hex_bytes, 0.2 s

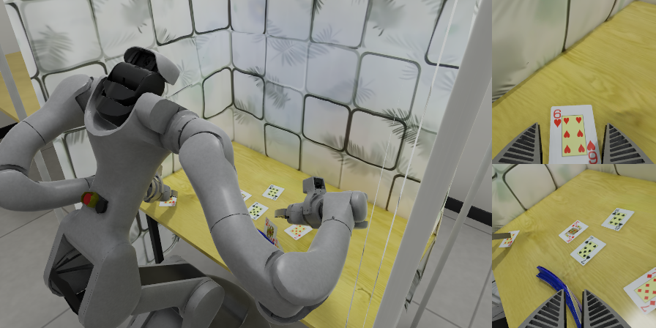R 108 785 868, -41 64 65, 91 35 24, 18. L -308 906 1115, 5 69 72, 100 -1 -6, 70. Camera 945, 0 56 83, 100 0 0

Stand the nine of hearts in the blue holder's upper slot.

92180A8A08CF8BB910CA27D67FD88680080080066D
